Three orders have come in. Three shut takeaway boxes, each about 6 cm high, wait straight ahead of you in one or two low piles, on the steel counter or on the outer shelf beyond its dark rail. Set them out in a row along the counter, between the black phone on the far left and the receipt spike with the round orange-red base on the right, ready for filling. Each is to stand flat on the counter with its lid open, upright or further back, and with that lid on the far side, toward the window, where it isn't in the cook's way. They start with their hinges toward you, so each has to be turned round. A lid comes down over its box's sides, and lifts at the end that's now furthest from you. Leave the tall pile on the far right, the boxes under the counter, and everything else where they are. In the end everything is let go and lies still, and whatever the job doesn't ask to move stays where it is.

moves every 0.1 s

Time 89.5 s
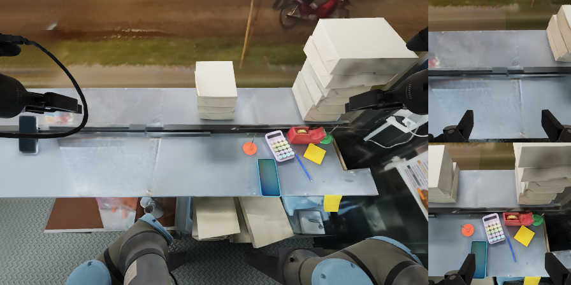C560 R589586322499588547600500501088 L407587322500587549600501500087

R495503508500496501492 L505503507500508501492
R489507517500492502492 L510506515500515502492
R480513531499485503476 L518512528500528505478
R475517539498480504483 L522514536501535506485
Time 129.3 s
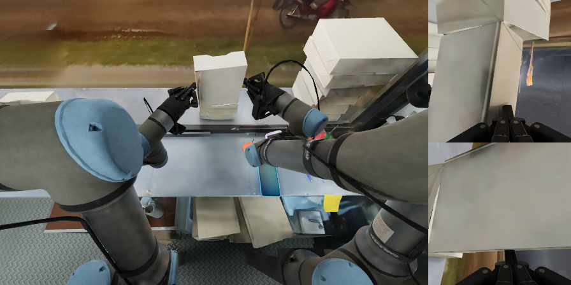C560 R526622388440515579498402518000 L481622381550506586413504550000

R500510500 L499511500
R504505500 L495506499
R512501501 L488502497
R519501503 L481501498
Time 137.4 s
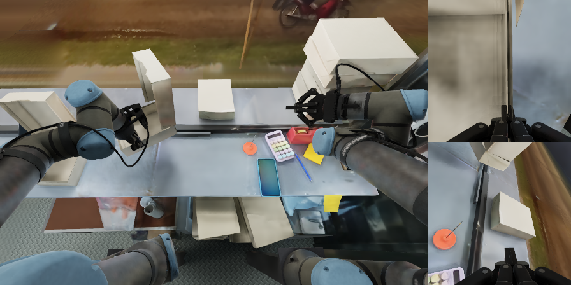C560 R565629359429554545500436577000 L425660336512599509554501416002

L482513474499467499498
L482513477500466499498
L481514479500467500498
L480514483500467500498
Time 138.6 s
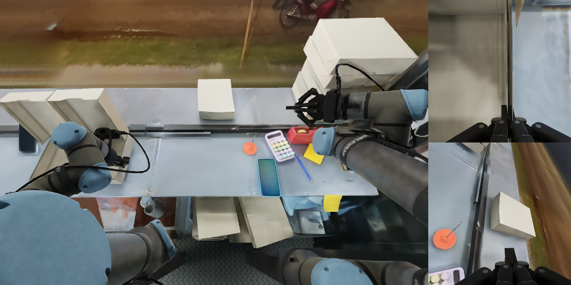C560 R565629359429554545500436577000 L401680323500599515600501499002

L494523499
L499513498
L500511498
L501507498500500499528
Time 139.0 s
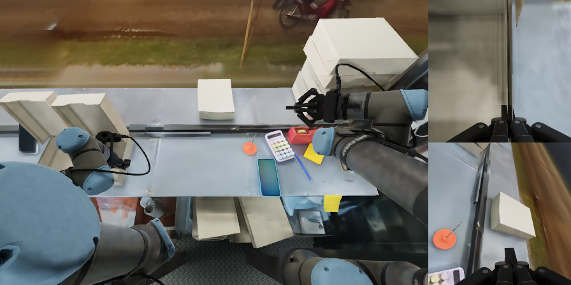C560 R565629359429554545500436577000 L399686323499599515600501499002

L501505499500500499528
L501503499499500500527
L501502499499499500514
L501502499
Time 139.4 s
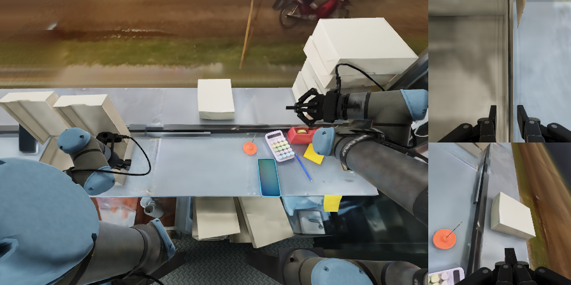C560 R565629359429554545500436577000 L399687323499599515600501500030

L501502499
hold
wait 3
R496498505497500499500 L500489500
R492497509493500498500 L500478500
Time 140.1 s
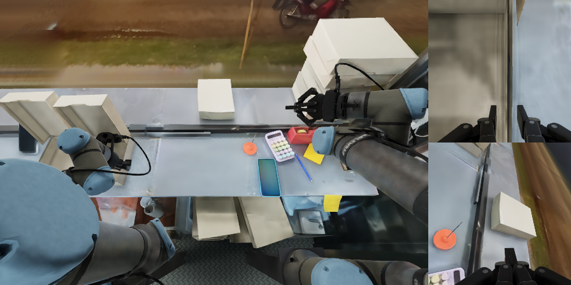C560 R564628359430556544500438578000 L400685323500599514600500500030

R484495518488500496500 L502459503
R480494522484500496500 L505450505
R476493526482500495500 L516457514500515499495
R477494526481501495500 L526473521500530498495
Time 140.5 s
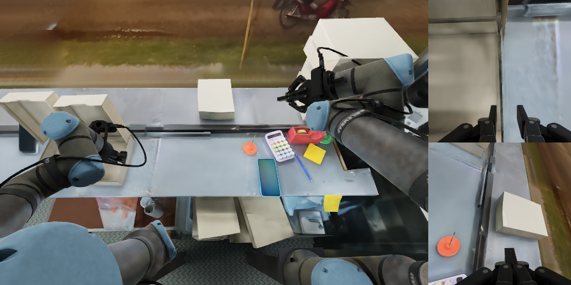C560 R557626368433567532497455589000 L403670326502599514599499490027

R476494526482501495500 L537487529500542497490
R477494526481501495500 L540491531500541496494
R477496526481500495500 L542493532499541496490
R478498527480500494500 L542493531499541496495
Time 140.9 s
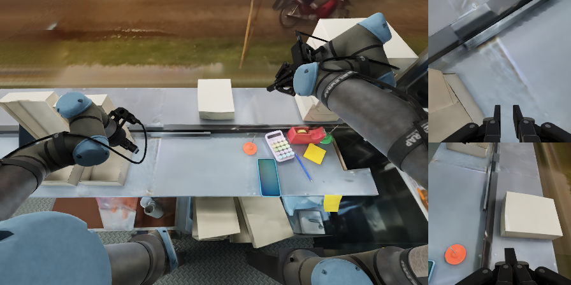C560 R548624377438577514495478597000 L418667337513599509580495441017

R480503528480500494500 L541493532499541497490
R482506528480500494500 L540494533500541497495
R485512528482501495500 L537495535499541497490
R487515528483501496500 L536495536499541496495
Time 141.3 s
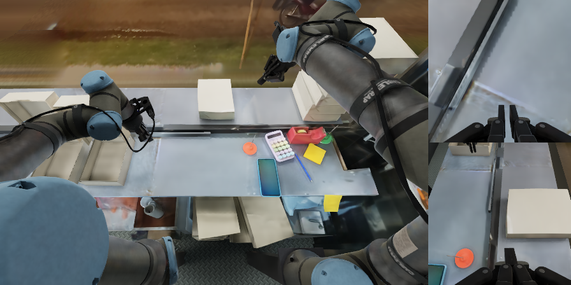C560 R542626388444582495495503600000 L432665349520598499539491408007

R490520529487501497500 L533495539499541496490
R492522529490500497500 L531495541500541495495
R495525527492500497500 L528496544503540492500
R496527525492500497500 L527496546506539489500
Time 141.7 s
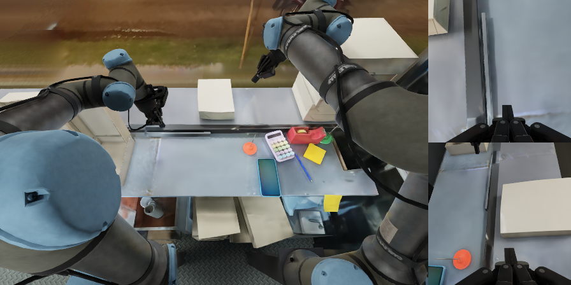C560 R539633398447583484495516599000 L443663365524596489487492401000

R499529524492500498500 L525496549507538487500
R500530523493500498500 L524496551507538487500
R502531523493500498500 L520498554506538486500
R503531522493500498500 L518498555506539486500
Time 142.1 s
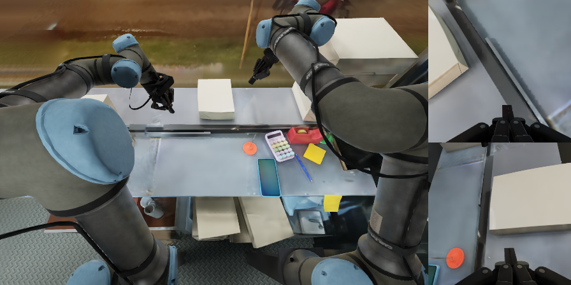C560 R539644406449583477496525597000 L452662384534592483442507419000

R503532522493500498500 L516499557507539486500
R503531522493500498500 L516498556507538486500
R503532522493501498500 L515499556507538486500
R504531522493501498500 L515499556506538487500
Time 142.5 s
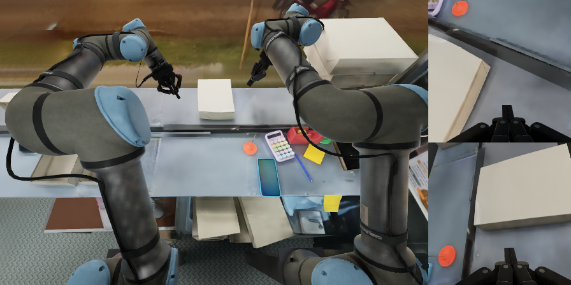C560 R539654414450581470497533594000 L457661405539588472413525458000

R503526518495500499500 L512500546505532489500
R503521514496500499500 L510500536504524491500
R502512507 L505501517502512495500
R502506503 L503501507501505498500
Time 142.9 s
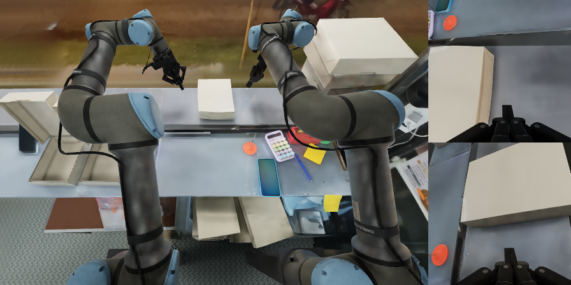C560 R540661419451580466497537593000 L460661416539585466408536484000

R502502500
R502502500
R502502500
hold
